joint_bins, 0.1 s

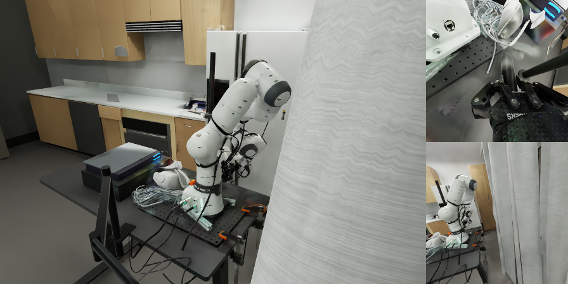R joints 6 32 64 -166 4 150 19, -106 231 35, -63 -31 -71, -68 67 31, 40. Camera 557 -842 750, -50 78 -37, 84 54 0

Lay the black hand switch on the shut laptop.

111 121 134 131 128 121 129 0
